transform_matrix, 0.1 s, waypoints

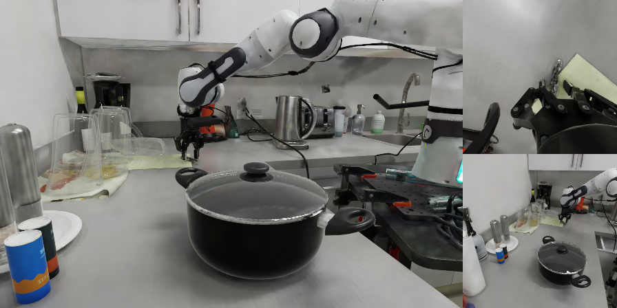R 723 -331 15, 3 -5 -100, 64 77 -2, 51. Camera 427 687 282, 13 -96 -23, -99 -13 0
matrix: -0.770 0.638 0.029 0.723 0.636 0.770 -0.047 -0.331 -0.052 -0.018 -0.998 0.015; gripper: 0.051

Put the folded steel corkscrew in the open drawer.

matrix: -0.778 0.626 0.047 0.727 0.625 0.780 -0.043 -0.332 -0.064 -0.004 -0.998 0.015; gripper: 0.000
